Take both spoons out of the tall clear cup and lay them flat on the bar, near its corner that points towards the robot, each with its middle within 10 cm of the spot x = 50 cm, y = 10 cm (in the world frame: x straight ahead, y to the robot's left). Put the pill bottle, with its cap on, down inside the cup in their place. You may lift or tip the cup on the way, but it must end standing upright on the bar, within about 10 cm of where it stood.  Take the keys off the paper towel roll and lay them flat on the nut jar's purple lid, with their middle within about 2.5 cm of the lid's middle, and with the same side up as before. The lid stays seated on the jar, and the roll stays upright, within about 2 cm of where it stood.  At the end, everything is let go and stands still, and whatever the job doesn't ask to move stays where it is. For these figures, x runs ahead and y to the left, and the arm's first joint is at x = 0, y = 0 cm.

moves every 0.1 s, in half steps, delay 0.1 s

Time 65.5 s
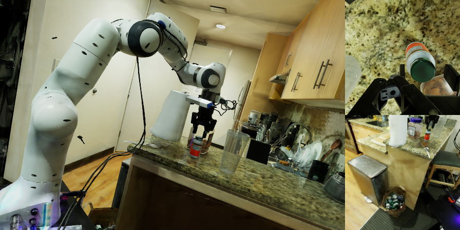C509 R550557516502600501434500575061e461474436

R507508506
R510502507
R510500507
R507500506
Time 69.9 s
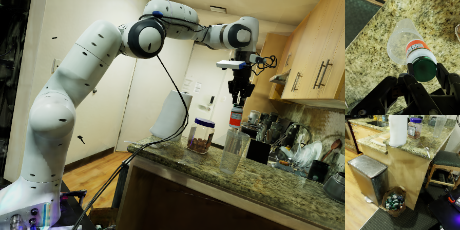C509 R579506494520598509454502589038e467476432

R529502487
R527502488
R527502486
R527504486
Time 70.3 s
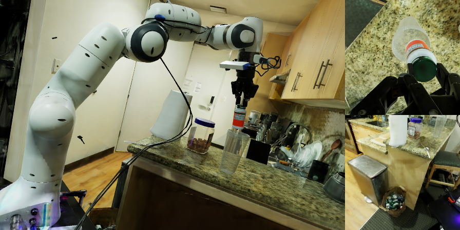C509 R581506492520598509454502589038e469478432

R521504488
R516504491
R511504495
R509502496
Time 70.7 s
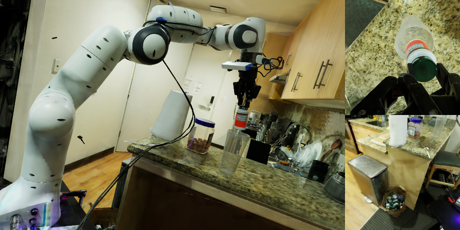C509 R583506492520598509454502589038e471479432

R509502496
R509502496
R512500497
R511492500
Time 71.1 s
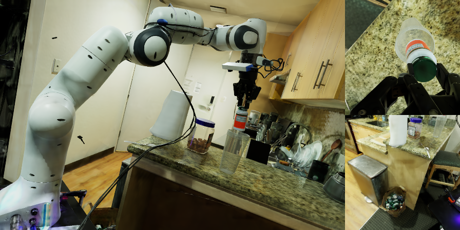C509 R583509491517598508453501588038e472480433

R507484501
R502480504
R497482503
R495490504
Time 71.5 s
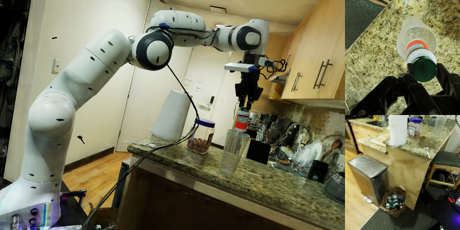C509 R584507491518598509453500588038e474482433

hold
R497504499
R498506496
R498506496
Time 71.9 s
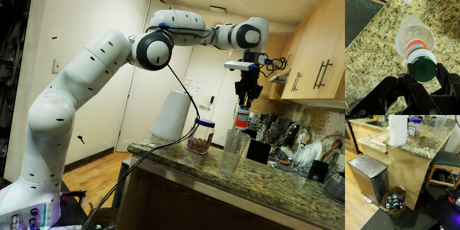C509 R584506491518598510453500588038e474482433

R498506496
R499504498
hold
hold
hold
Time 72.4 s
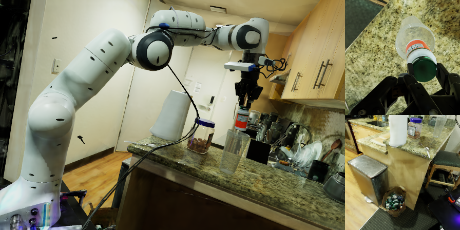C509 R584507491518598509453500588038e474482433

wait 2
R502528499498502501490
R504558500495502504490
R506570499495502504490
R509582500494502505490
R511588500494504505490
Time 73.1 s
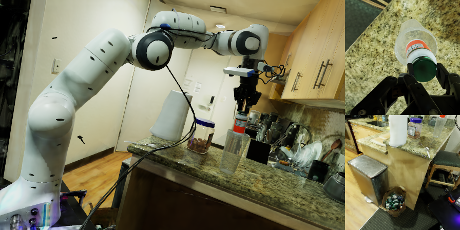C509 R584516491514599508453500588038e474482433

R510578498495504504490
R515582500494504505490
R521584502494504505490
R523580503495504504490
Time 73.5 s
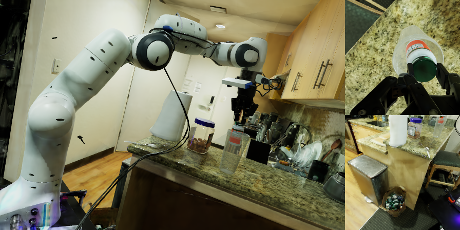C509 R584528492509599505453500588038e475483433

R526576504495504502490
R523566503495502502490
R521554502
R521542502496502500490
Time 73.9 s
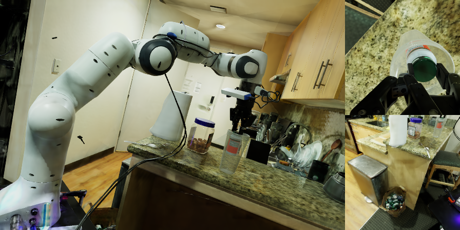C509 R586539492506600503453500588038e477485434

R518526501
R517522499
R517518499
R517520499
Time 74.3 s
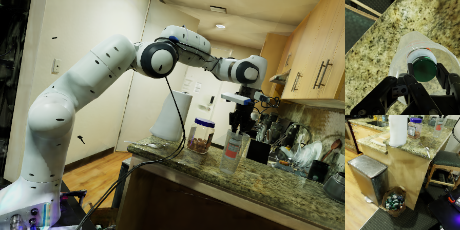C509 R586542492505600503453500588038e478487435

R515522500497502497490
R514524498
R514526498
R516520497
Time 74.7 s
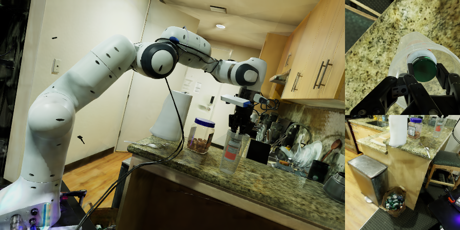C509 R586544492504600503453500588038e479487435

R514514498
R514508498
R514504498
R514504498
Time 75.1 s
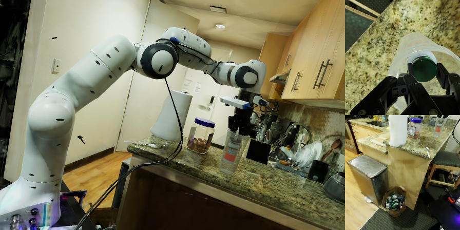C509 R586546493504600503453500588038e479487435

R514504498
R514504496
R510504498
R506502499
hold
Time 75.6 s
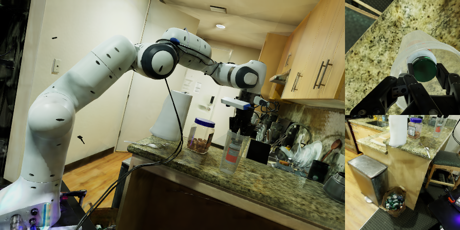C509 R588547492506600502454501589038e479487435

hold
hold
hold
hold
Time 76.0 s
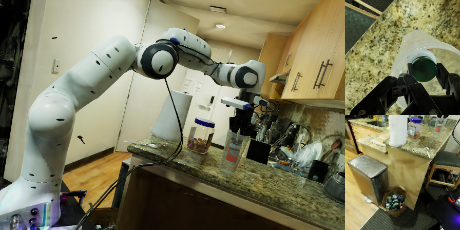C509 R588547492506600501454502589038e479487435

hold
R503500501501500502514
R500500500501500502511
R500458500501500497511
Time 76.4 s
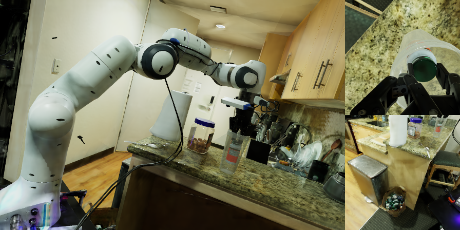C509 R588546492506600502454502589041e479488436

R497416499504500494505
R486384508509496487511
R472366517512490483511
R449388538516478486508
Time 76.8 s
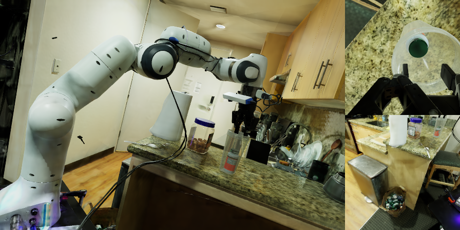C509 R590535494513599505454502589061e477486435

R433418557517466490500
R431456560516464497500
R425480562517462499500
R424486565519458498500
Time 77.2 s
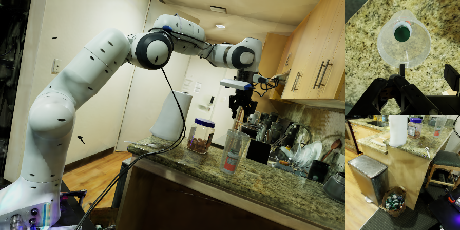C509 R585523503518597514442499582061e472481434

R428486559516460497500
R422480560518458496500
R416476562518458496500
R420476556518460496500
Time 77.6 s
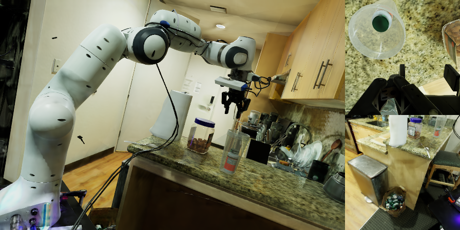C509 R578521514517595524429495570061e468477433

R419476559518460496500
R418476561518458496500
R424478556517460494500
R423478559517460494500
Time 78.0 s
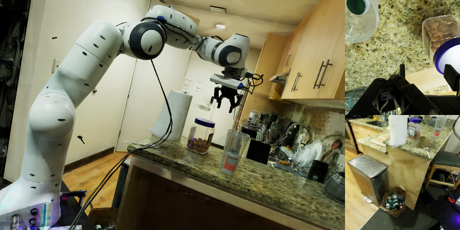C509 R571518523515593533419493558061e465475433

R420478560517458494500
R424478556517460494500
R423476559517460494500
R422476561519458494500
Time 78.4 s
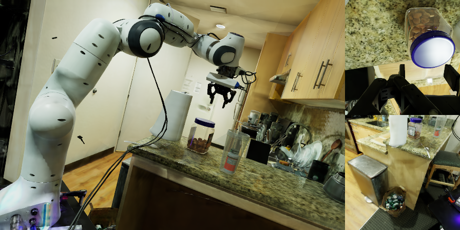C509 R563515534511590543409492540061e463474433

R428478555517462494500
R425476558517460494500
R424474561519458494500
R430474558517462494500
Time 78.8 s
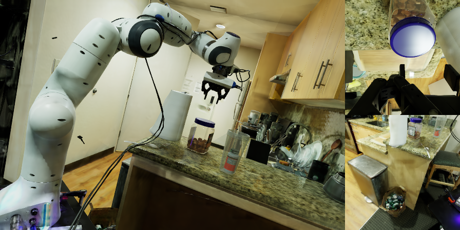C509 R555512544504586551403492522061e462473434

R430474563518460492500
R429472567520458491500
R435474565519462494500
R436474571519460494500
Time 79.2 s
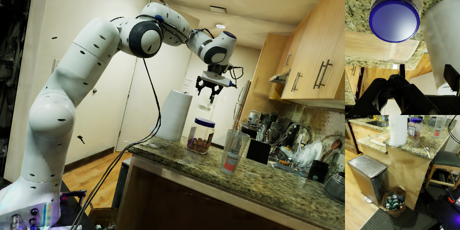C509 R546509553498582557400495504061e461474435

R436472577521458493500
R442472575522460495500
R440470580522460495500
R441470577522460495500
